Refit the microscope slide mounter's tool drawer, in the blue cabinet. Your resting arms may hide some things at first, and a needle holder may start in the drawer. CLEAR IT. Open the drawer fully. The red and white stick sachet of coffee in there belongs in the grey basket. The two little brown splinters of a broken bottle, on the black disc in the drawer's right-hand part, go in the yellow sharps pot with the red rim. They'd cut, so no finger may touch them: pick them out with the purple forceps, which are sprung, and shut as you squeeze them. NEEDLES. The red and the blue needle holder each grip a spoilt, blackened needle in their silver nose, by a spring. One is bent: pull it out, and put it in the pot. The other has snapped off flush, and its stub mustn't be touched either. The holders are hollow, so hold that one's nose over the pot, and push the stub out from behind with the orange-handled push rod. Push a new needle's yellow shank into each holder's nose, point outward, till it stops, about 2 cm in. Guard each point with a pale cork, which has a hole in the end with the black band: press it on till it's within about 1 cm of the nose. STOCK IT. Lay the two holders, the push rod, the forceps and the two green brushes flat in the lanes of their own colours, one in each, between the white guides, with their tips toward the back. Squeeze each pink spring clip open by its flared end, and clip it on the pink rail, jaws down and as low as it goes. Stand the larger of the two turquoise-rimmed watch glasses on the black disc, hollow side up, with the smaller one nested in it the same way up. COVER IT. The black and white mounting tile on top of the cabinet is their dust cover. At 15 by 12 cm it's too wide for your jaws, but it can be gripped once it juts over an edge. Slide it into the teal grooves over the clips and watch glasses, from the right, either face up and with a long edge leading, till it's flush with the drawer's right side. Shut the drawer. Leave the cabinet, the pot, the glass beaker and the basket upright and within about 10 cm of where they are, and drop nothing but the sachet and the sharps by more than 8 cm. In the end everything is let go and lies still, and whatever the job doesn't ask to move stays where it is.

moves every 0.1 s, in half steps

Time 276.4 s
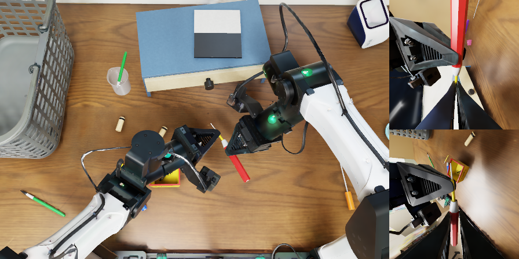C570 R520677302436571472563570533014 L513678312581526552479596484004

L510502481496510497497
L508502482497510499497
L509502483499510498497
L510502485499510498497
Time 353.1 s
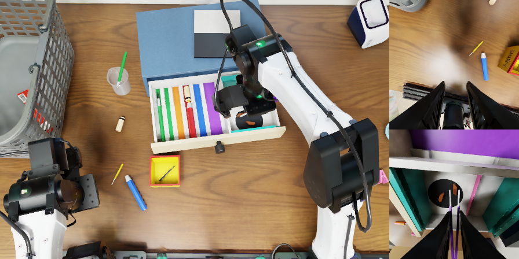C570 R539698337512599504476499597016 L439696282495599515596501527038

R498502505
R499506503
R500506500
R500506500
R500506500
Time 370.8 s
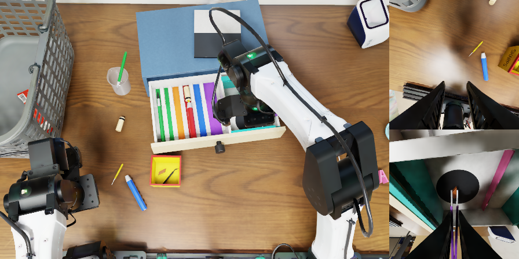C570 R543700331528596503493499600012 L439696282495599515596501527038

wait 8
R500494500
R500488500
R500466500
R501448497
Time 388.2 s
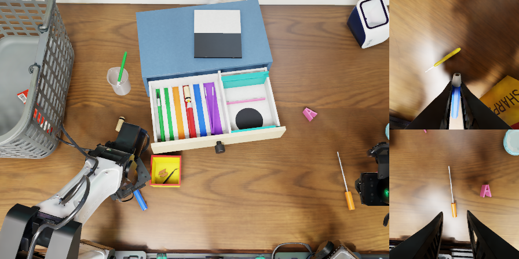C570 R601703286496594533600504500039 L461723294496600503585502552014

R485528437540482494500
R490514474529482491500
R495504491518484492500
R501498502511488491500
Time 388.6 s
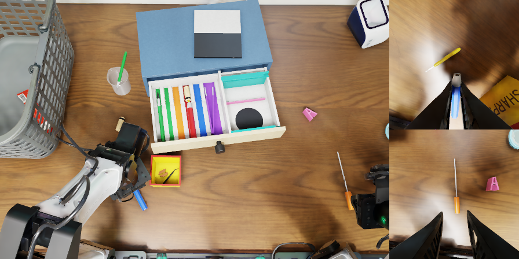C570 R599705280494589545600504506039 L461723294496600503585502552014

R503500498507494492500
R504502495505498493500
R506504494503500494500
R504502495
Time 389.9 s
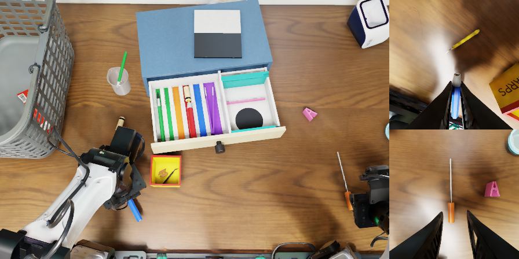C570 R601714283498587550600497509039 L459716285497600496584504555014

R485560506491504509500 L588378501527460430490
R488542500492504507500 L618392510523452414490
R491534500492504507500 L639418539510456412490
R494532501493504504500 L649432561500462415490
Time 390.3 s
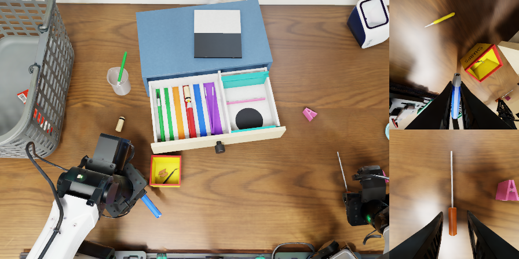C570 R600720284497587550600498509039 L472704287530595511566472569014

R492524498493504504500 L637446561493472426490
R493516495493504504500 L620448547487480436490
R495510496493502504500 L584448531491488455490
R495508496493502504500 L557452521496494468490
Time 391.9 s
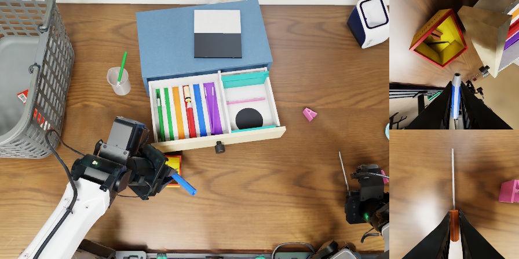C570 R600722285497587549600499508014 L489697295557581511546457578014

R500504496
R498504497
R498504497
R498504497
R498504497
R498504497
R498504497
R498504497
R498504497
R498504497
R498504497
R486466499497498504490 L497518502486500487490
R474428499496496509490 L495536503471500473490
R435406507497488523490 L499534498475502475490
R421390531506484527490 L507518487485508481490
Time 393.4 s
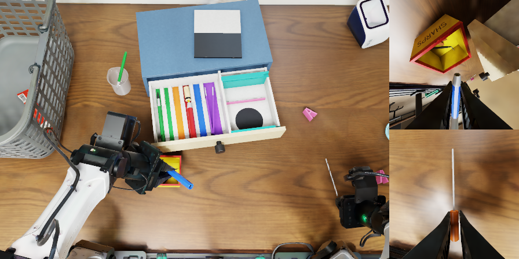C570 R589715280482591537598515512014 L488701297563577505541461583014

R396392524503482537490 L511504482495508487490
R377394509498486545490 L506508485494506494490
R373392502491488546490 L501510486494504497490
R370388502487490546490 L501512486494502497490
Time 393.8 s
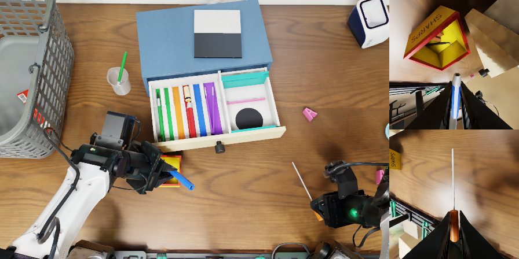C570 R568701276456588519589540521014 L489700297566575504541460582014

R367386504478492547490 L500510488495502498490
R361384505469494547490 L498510488
R353386504457496542490 L497510490
R346390499446496539490 L498508492
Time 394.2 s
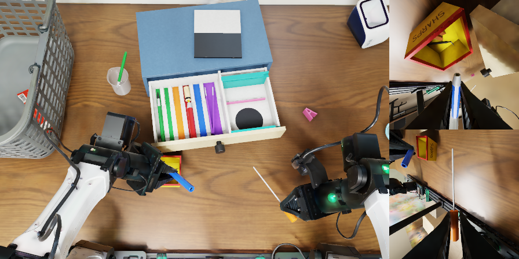C570 R547687274441580493577559522014 L489701296567575502541461582014

R346398479438496528490 L500506496
R349402459435496518490
R372414452443500509490
R396426453450502505490
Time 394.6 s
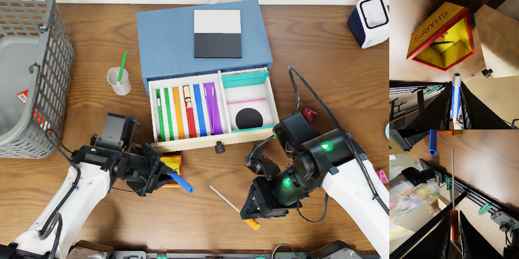C570 R525677268441571462574566509014 L489701295567575502541461582014

R436444472469508506490
R462456489483510510490
R480464502492508511490
R481466504499504514490
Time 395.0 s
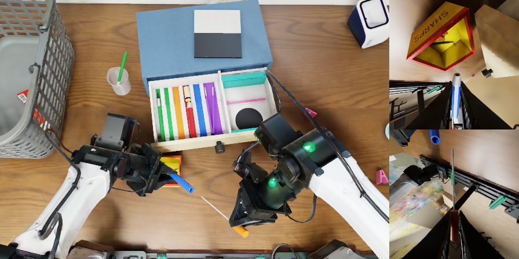C570 R521675265442568456577564499014 L489701295567575502541461582014

R482468505502502515490
R482468505503502514490
R486472503503502514490
R491482500503500510490
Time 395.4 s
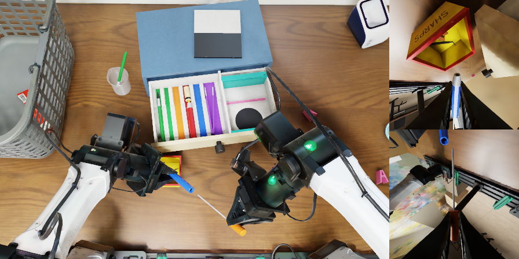C570 R519672265439565456574567498014 L489701295567575502541461582014

R497488499503500505490
R500492500
hold
hold
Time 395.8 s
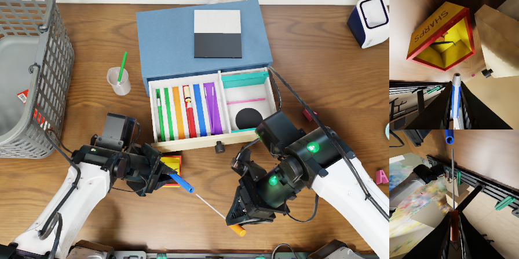C570 R519671265437565456572569498014 L489701295567575502541461582014

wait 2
R500500504
R498498508
R497498511
R496500514
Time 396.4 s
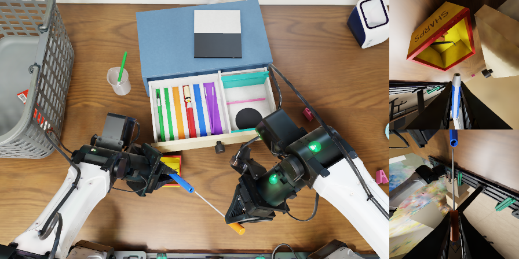C570 R518669266437565458572570500014 L489701295566575502541461583014

R499504510
R501508506
R502510503
R502510503
R502510503
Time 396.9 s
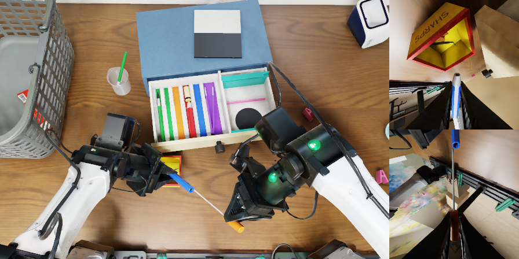C570 R518669267437565458572570500014 L489702295566575502541462583014

R502510503
R502508503
R503506501
hold
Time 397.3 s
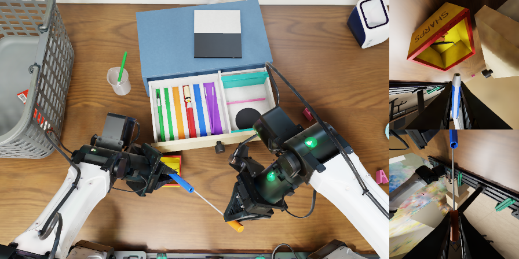C570 R518670267437565457572569499014 L489702295566575502541462583014

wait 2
R503504501503502501490
R505504502505504502490
R507506501507506501490
R509506500508508502490
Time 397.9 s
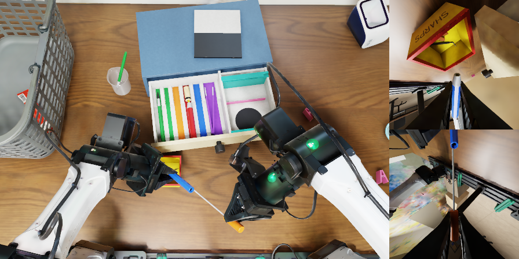C570 R518670267437565458571570501014 L489702295566575502541462583014

R509506500505508502490
R507506501502506499490
R504506500
R504506500
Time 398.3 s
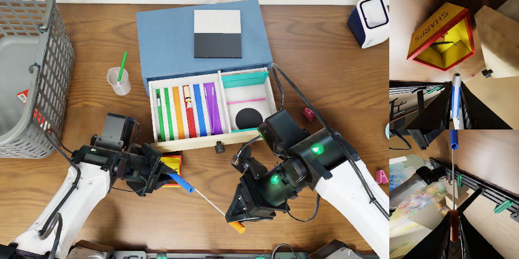C570 R519670266436565460571571501014 L489702295566575502541461583014

R504504500
R504504500
hold
hold
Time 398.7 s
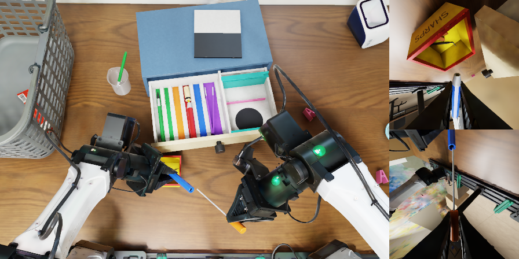C570 R519671266436566461571570500014 L489702295566575502541461583014

hold
hold
hold
R496502500
R493506499499496503490
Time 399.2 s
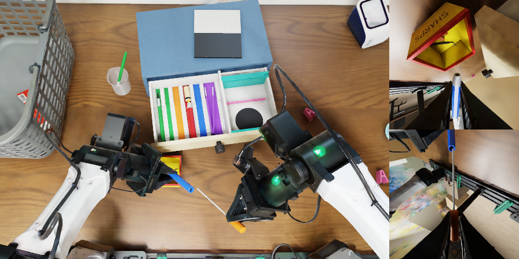C570 R519671267435566462571570500014 L489702295566575502541461583014

R489510497
R487512493497494504490
R490508494497494504490
R491504491495494503490
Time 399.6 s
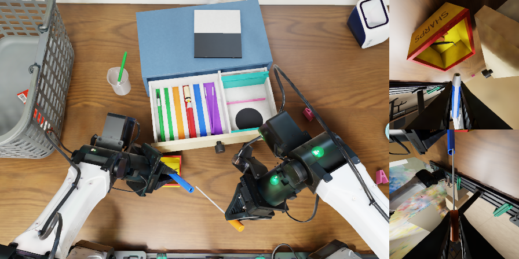C570 R519672268435566463571571501014 L489702295566575502541461583014

R491500491495494503490
R491500491495494503490
R491500491495494503490
R491500491495494503490
R494500494497496502490
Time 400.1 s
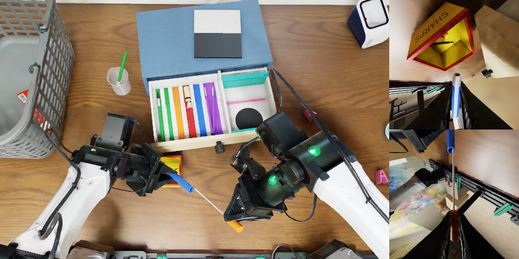C570 R518673267435565461571571501014 L489702295566575502541461583014

R495498496
R496498497
hold
hold
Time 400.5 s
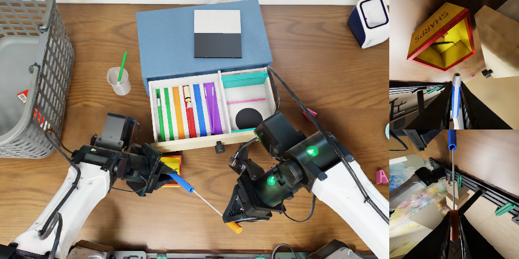C570 R517673266435564460570571501014 L489702295566575502541461583014

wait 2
R498502501
R495504503
R497502502
hold
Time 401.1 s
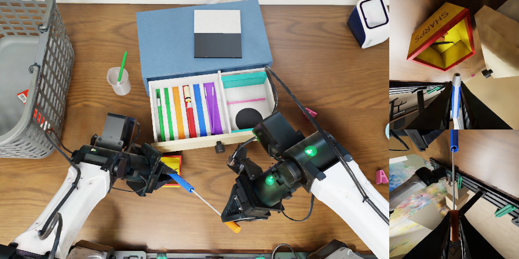C570 R517673267435564460570572502014 L489702295566575502541461583014

R498504501
R496506505
R494508506
R494508506
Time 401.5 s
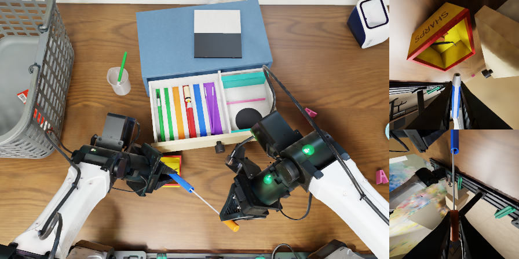C570 R516674268435564460569572503014 L489702295566575502541462583014

R492510507
R490510510
R489512513
R487512514
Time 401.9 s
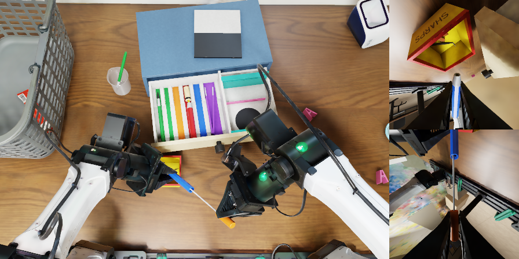C570 R514675269435564460569572503014 L489702295566575502541462583014

R491508509
R496504505
hold
hold
R490508510
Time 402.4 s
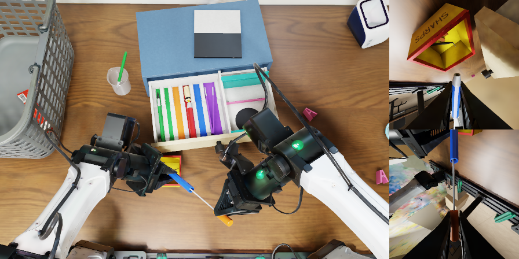C570 R513676270435564460569572503014 L489702295566575502541461583014

R479518521
R472526527
R470526528
R470524528
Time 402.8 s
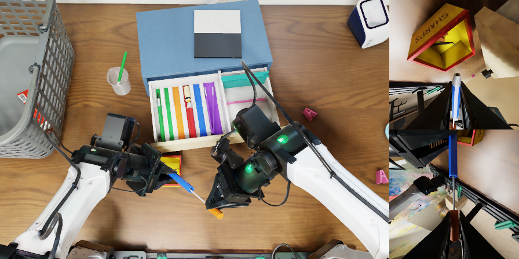C570 R509682274435564460569572503014 L489702295566575502541462583014

R471520530498502497490
R477514524
R482512521
R485510518
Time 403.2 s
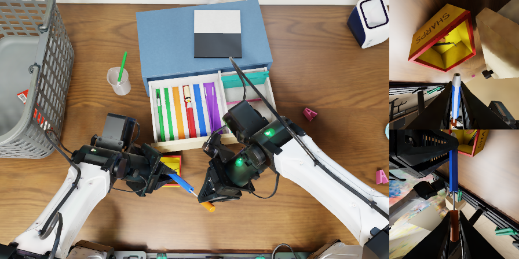C570 R505685278435564459569572503014 L489702295566575502541462583014

R483510519
R483510519
R482512521 L502494499
R482512521 L504492500
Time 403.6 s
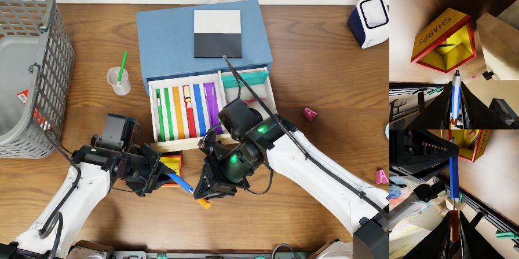C570 R503687280435564459570572502014 L488702295565576502542462583014

R484512520 L506492499
R488508516 L504494500
R491502509
R495500507 L497498504
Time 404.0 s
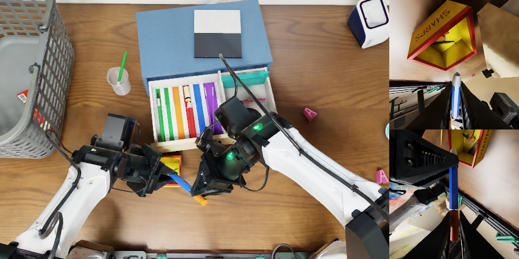C570 R502688281435564459570572502014 L489702295567574501541462583014

R497500506
R497500506
R497500506
R497500506
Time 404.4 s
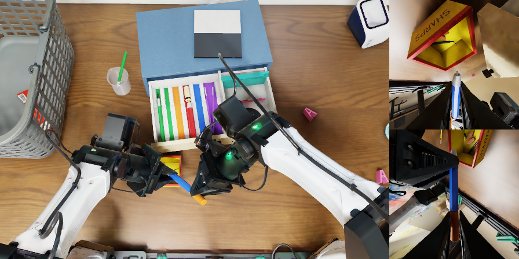C570 R501688282435564459570571501014 L489702295567574501541462583014

R498498505
hold
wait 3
R509490492
R519482485
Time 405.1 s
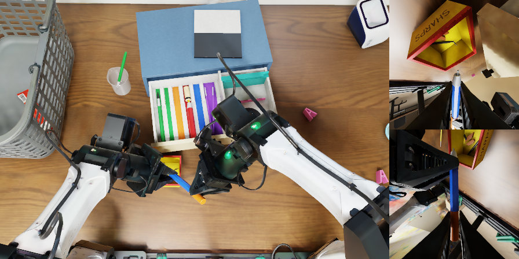C570 R501688282436565459571571501014 L489702295567574501541462583014

R532470471
R545458458
R553454452
R554456449503498505490
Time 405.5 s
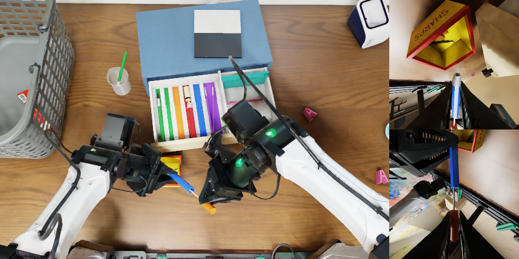C570 R507681276437566459572569501014 L489701295567574501541462583014

R555458451504498507490
R554460449502498508490
R551462453501500506490
R548466455501498506490
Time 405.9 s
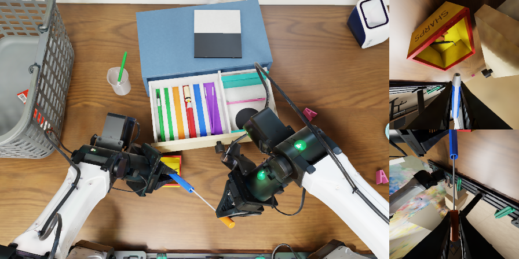C570 R515673268437566459572569502014 L489701295566575502541462583014

R533480468501498506490
R518494483504498507490
R509502491
R507504492
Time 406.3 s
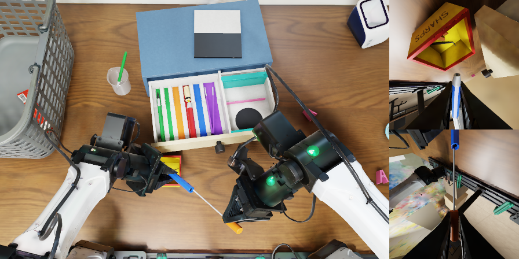C570 R517671266437566460571570504014 L489701295566575502541462583014

R509504491
R509504491
R505502493
R502500495
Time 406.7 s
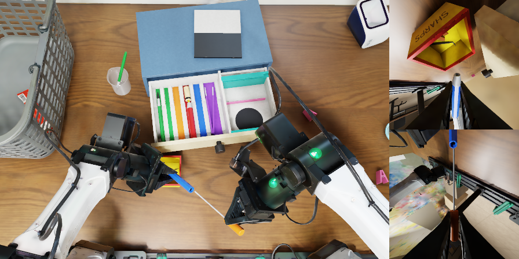C570 R518672265436566460571571504014 L489701295566575502541462583014

hold
hold
hold
hold
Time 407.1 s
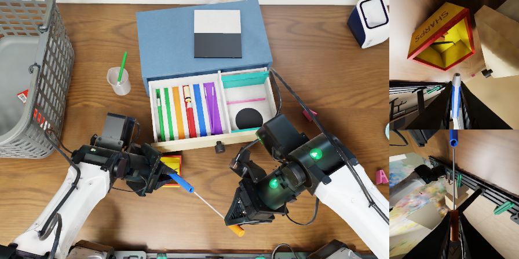C570 R518672265436565460570571503014 L489701295566575502541462583014

R503490521508500486490
R506480543517498470490
R480484599537500452490 L482480508500492500490
R457502641551502439490 L464458518500484500490
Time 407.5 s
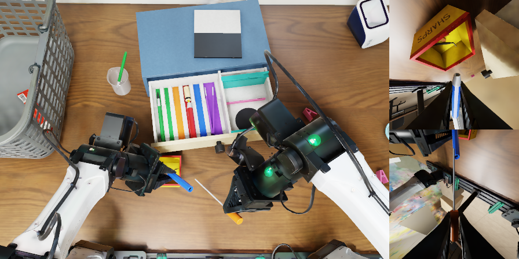C570 R516667273444576465578562511014 L487701295566575502539464585014

R447530658554510433490 L437422526502474499490
R445548668560518434490 L422396532508468498490
R448564669564524439490 L418386521512466498490
R451570670566526442490 L422386507513468499490
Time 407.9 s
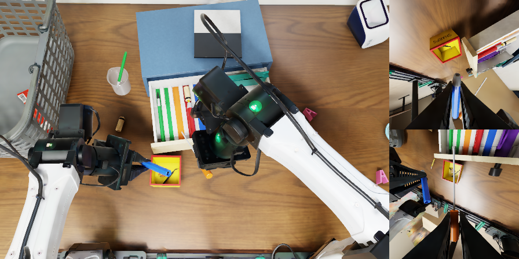C570 R504673297467594491591535522014 L473685298563576514520466592014

R455578665566530447490 L440406495512476498490
R457582664569532452490 L455424493512482498490
R465570641564532459490 L478456494508492498490
R473554619558530465490 L495474498508498498490
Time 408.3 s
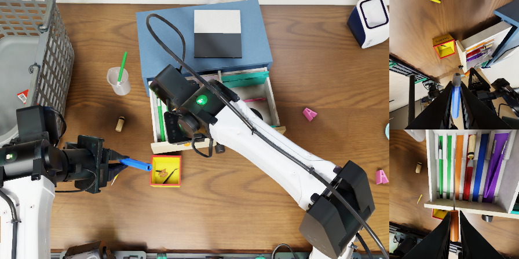C570 R495687318486597521598510519014 L465675297561576524510463592014

R487524579544522476490 L502486499506502499490
R494502551530516483490 L503488498
R497490531520512491490 L503490498
R493492525517510493490 L503490498
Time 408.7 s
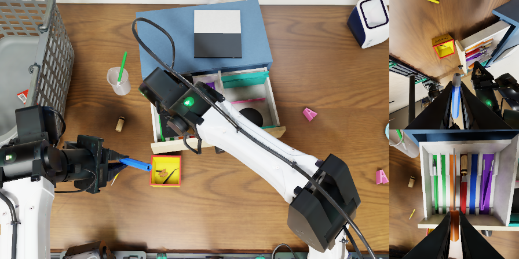C570 R494689323494595532599502515014 L465675297561575524510462592014

R492498518513508495490 L503490498
R491498517511506496490 L502494499
R492498514510506497490
R497498511507504496490
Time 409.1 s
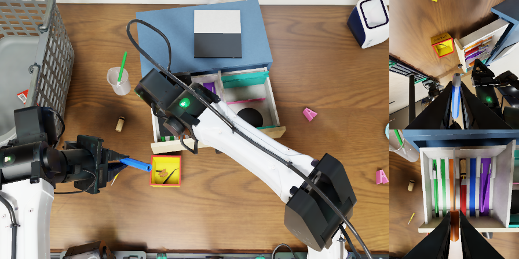C570 R494689325496593536599499512014 L466674297562575525511461591014

R498498508
hold
hold
hold
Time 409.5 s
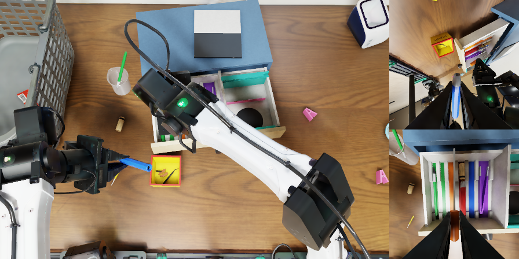C570 R493689326498593538599498511014 L466674297562575525511460591014

hold
R495528496
R492556493
R499576487
R514584481492498493490
